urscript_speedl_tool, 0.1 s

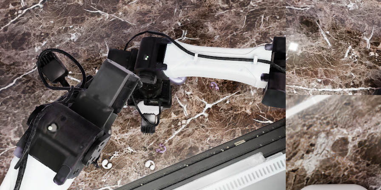R 14 734 107, -2 93 -36, -100 0 6, 68. L -129 529 105, -30 84 46, 78 -6 62, 40. Camera 753, 0 98 19, 100 0 0

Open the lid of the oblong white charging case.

speedl(in_tool([-0.001, -0.004, 0.006, 0.00, 0.00, 0.00]), a=5) # right
rq_move(83) # right
speedl(in_tool([0.000, 0.000, 0.000, 0.00, 0.00, 0.00]), a=5) # left
rq_move(146) # left
